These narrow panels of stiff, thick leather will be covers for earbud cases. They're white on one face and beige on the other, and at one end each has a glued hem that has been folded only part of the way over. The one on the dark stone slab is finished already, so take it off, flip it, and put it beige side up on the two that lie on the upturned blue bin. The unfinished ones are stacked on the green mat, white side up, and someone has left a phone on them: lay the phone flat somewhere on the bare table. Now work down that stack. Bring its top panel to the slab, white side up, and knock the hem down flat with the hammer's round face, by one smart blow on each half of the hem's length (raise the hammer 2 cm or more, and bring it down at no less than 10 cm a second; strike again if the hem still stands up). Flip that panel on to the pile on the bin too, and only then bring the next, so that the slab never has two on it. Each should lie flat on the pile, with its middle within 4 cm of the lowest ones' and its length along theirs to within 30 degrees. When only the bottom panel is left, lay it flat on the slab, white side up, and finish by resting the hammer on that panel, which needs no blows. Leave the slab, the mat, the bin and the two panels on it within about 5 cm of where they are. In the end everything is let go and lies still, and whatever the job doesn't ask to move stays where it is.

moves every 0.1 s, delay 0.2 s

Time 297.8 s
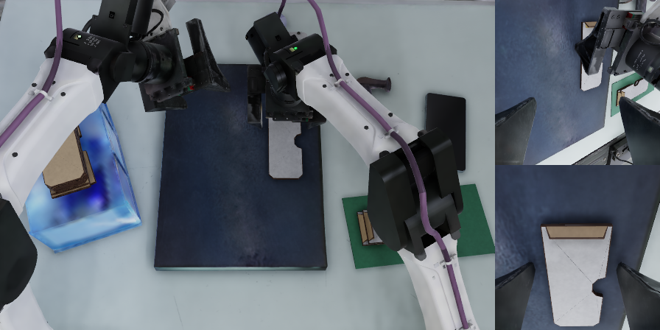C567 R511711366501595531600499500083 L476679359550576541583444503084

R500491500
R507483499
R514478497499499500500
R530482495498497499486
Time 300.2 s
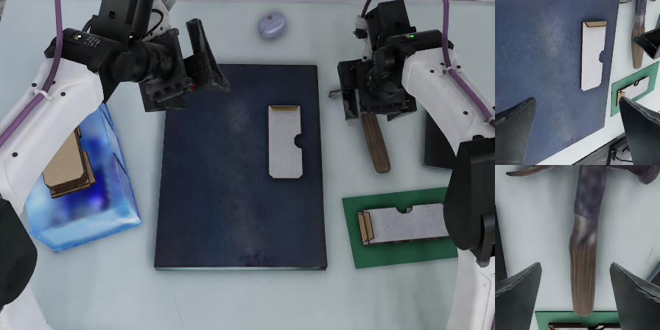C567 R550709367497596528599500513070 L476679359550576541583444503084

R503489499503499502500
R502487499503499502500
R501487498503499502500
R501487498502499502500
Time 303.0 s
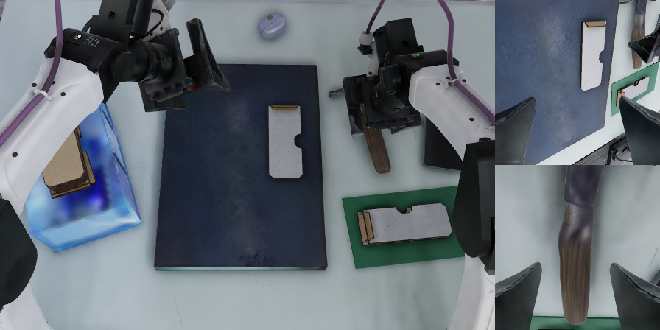C567 R553714363495596528599501515070 L476679359550576541583444503084

R499514505
R499514503
R499511503
R499507504
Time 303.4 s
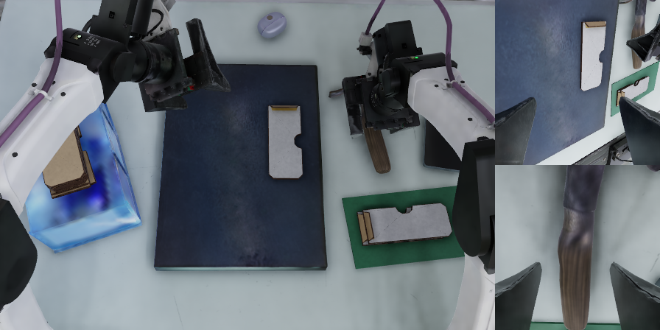C567 R553716364494595529599501515070 L476679359550576541583444503084

R499505505
R499505505
R499505503
R499504502
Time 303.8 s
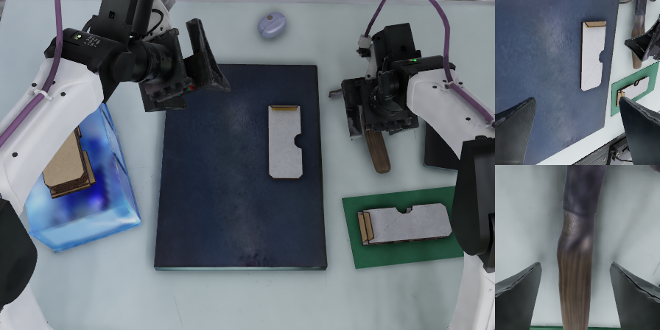C567 R553717364494595530599501515070 L476679359550576541583444503084

hold
hold
hold
hold
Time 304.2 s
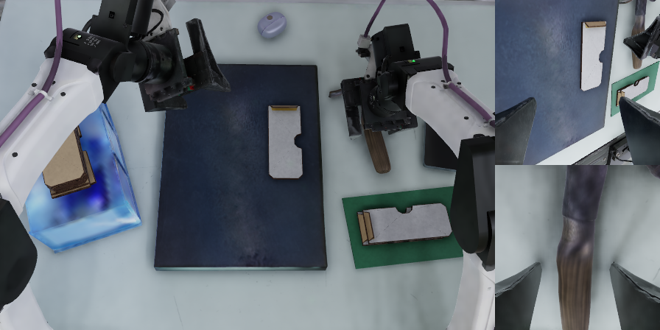C567 R553718365494595530599501515070 L476679359550576541583444503084

hold
hold
R501501499500500500460
R501501499500500500460
R501501498499500500460
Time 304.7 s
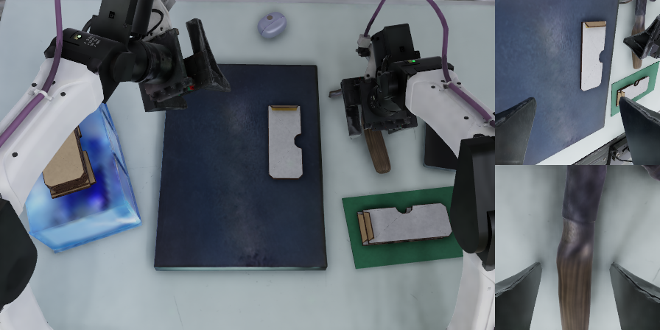C567 R553718365494595531599501515064 L476679359550576541583444503084

R500501497499500500486
R500502497499500500487
R500502497499500500487
R500502497499500500487
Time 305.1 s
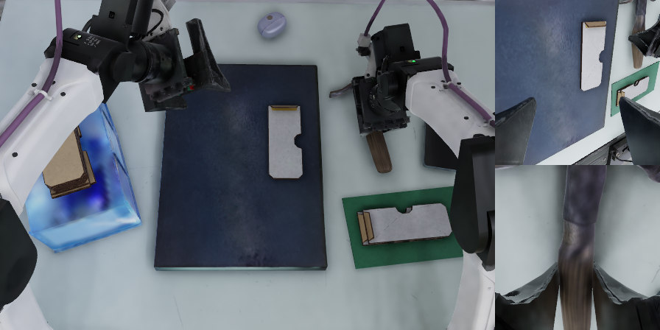C567 R553718365495595531599501515031 L476679359550576541583444503084

R500502497
R501496497
R502491497
R501478497499500501490
R501465497500501502490
R496456496502502507490
R492447497505504512490
R485442500510507518490
R479437504515510523490
R474436507518511527490
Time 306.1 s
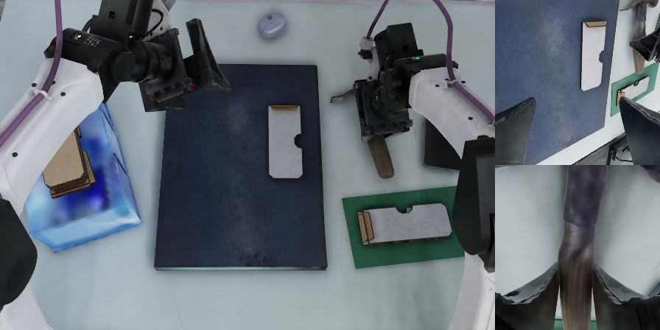C567 R553716361492596526599505513031 L476679359550576541583444503084

R470437512520511530490
R468438517521510532490
R467439518521509533490
R466439518520508533490
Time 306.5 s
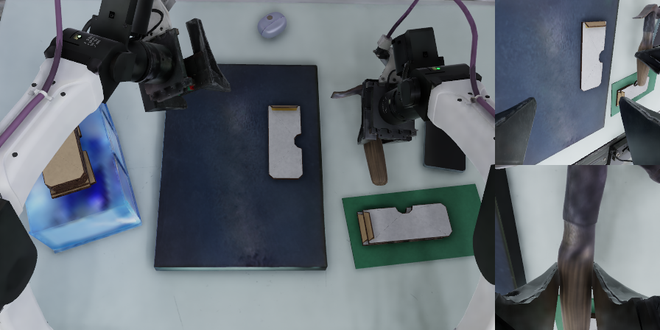C567 R548708356477592531597523503031 L476679359550576541583444503084

R465437518520506534490
R464435518520504535490
R464434518520503536490
R464435516520501536490
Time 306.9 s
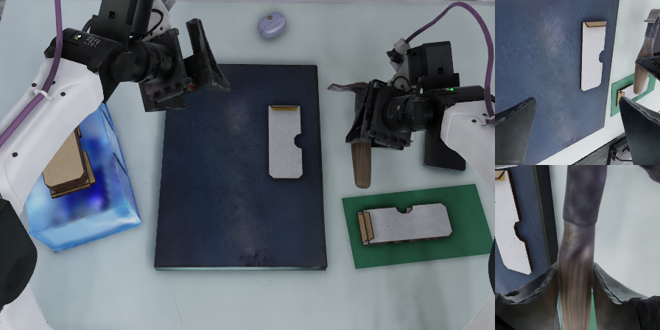C567 R542704354459583539589546494031 L476679359550576541583444503084

R463435515519499536490
R463435514519496536490
R462435513519494536490
R463436511518492536490
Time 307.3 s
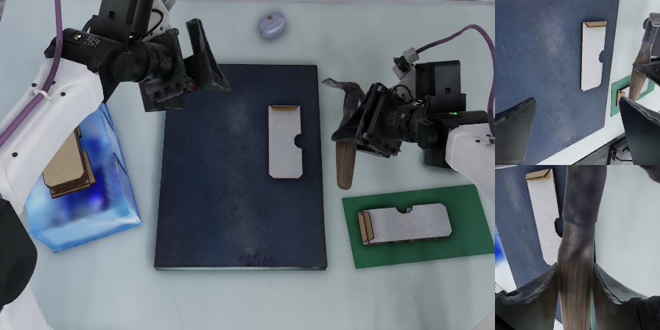C567 R534701353442568544572568490031 L476679359550576541583444503084

R463438509517490536490
R462442506516486535490
R462450503514484534490
R462458499512481531490
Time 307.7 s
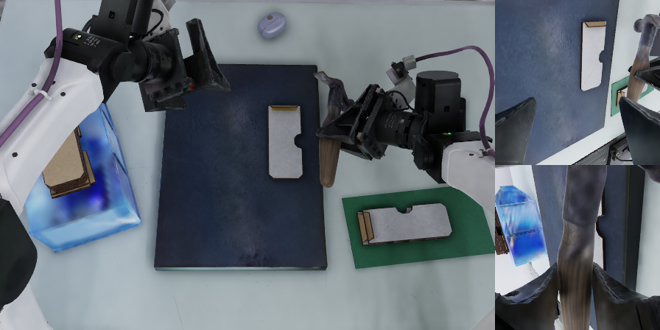C567 R526695352425548546550586492031 L476679359550576541583444503084

R463461495511480528490
R468459495513481523490
R474458494514482519490
R479459495514484516490
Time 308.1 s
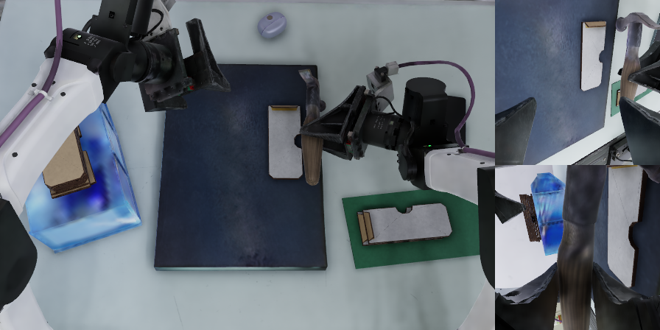C567 R518695353412528539527596493031 L476679359550576541583444503084

R481462495514485514490
R482465496513486512490
R483467497513486511490
R483466498514486510490
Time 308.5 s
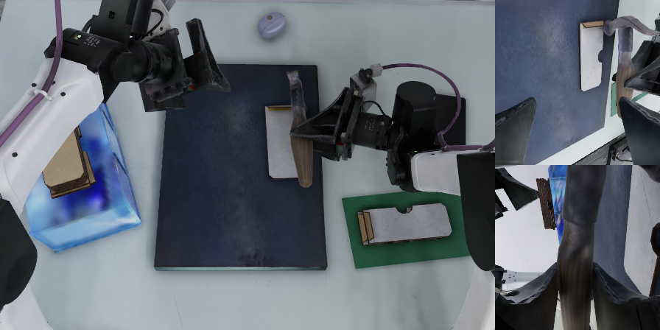C567 R513694351406517531516599494031 L476679359550576541583444503084

R484466499514487510490
R486466499514488509490
R489466500515490507490
R492467501515492506490
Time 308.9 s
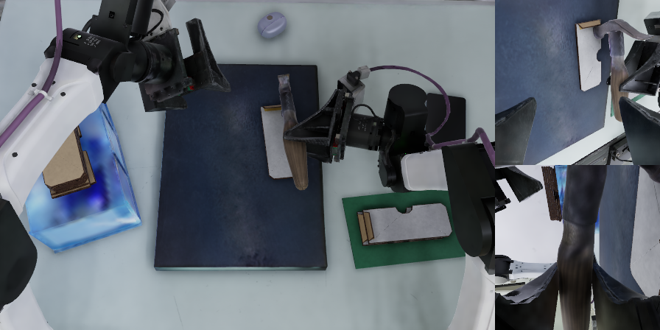C567 R510695350404511524509599493031 L476679359550576541583444503084

R493467502515493505490
R494469503515494504490
R494470504515495504490
R495473504514496503490
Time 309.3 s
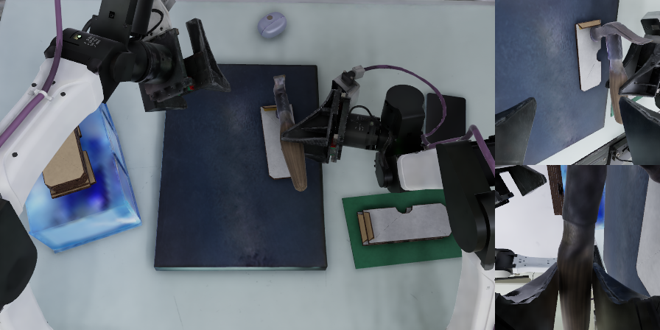C567 R509693349403508521507600493031 L476679359550576541583444503084

R497480502511497502490
R499487500506499501490
R500492500504500501490
R500493500
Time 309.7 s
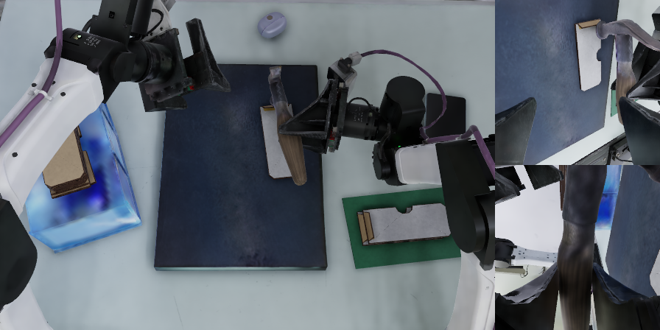C567 R507688350402504517504600503031 L476679359550576541583444503084

R500494501
R500496501
R500497501
R500498501
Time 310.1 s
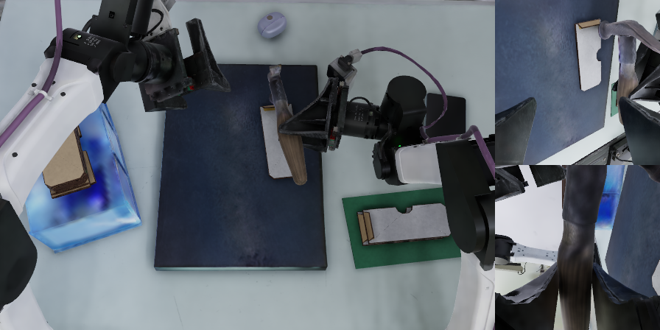C567 R507687350401502517504600506031 L476679359550576541583444503084

hold
hold
hold
hold
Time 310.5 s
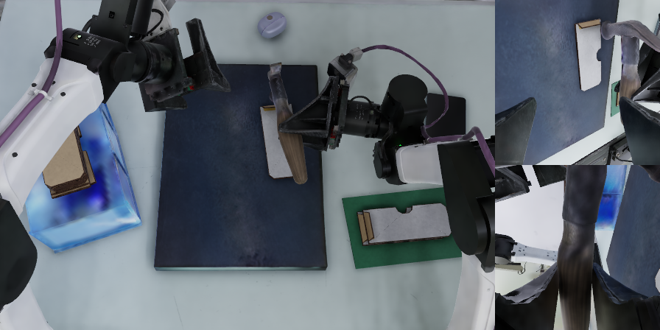C567 R507686350401502517503600507031 L476679359550576541583444503084

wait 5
R492502499
R485502498
R486501498
R491501499
R498516502
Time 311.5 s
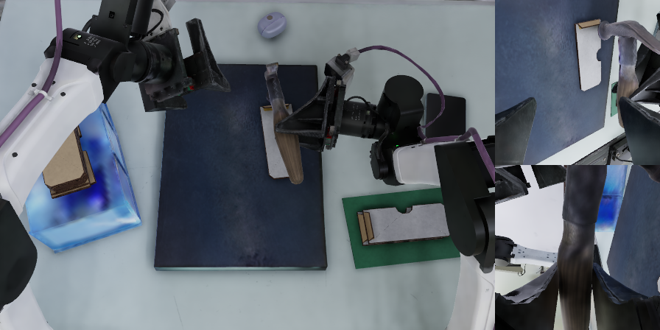C567 R505686349401502517503600507031 L476679359550576541583444503084

R502531504
R502533504
R503547503
R503553503497501499490
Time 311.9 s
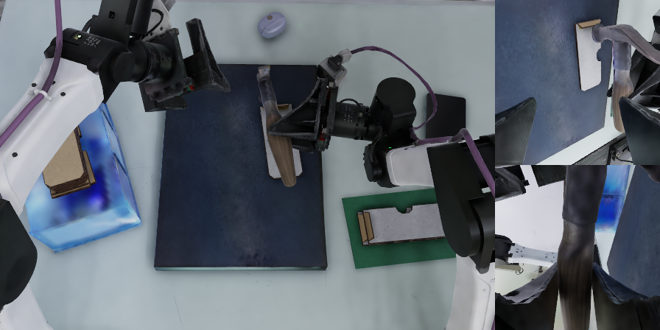C567 R503687349401502516503600509031 L476678359550576541583444503084

R503551502
R503518502
R503487503
R521468504496501499490
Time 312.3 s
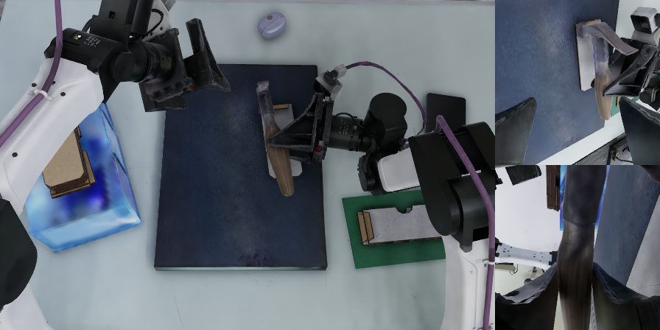C567 R503698349401502516503600509031 L476678359550576541583444503084

R539454506497501499490
R536464504
R528484503
R511521497495498499490
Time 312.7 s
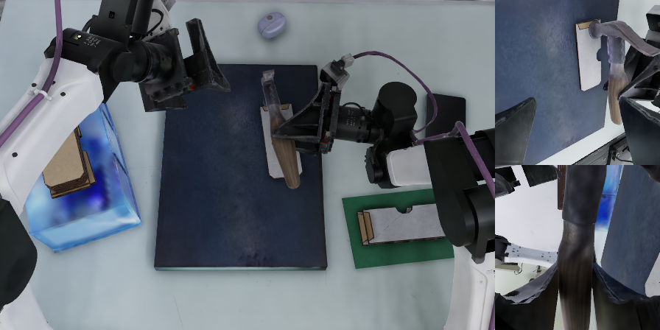C567 R507687350402501517503600509031 L476678359550576541583444503084

R500547492493496499490
R499548493494496499490
R500556494495497499490
R501555494497498499490
